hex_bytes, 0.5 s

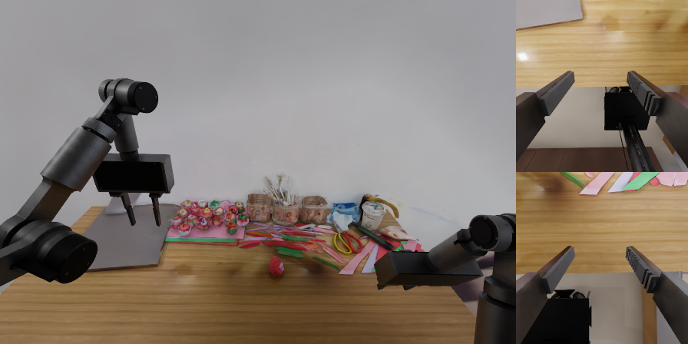R 338 509 409, 0 90 43, 100 0 -1, 57. L -275 388 495, 0 100 2, 100 0 -1, 57. Base. Head 0 26. Camera 676, 1 45 89, 100 -2 0

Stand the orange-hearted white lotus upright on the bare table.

8008008008008008006268008008008008008006399347E1800800800
